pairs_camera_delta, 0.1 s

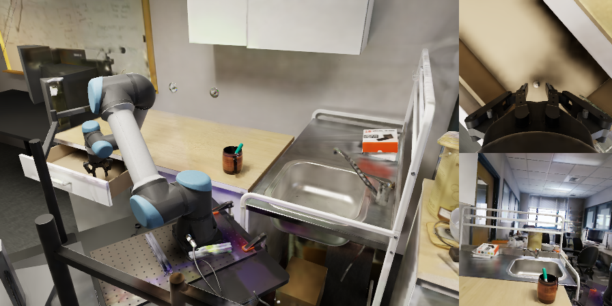R -647 108 1672, -8 79 61, 93 -16 33, 41. Camera 748, 0 -90 -44

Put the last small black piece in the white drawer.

position x=-1 y=-5 z=-1 rotation rx=+0.2 ry=-0.1 rz=+0.1 grip=+1
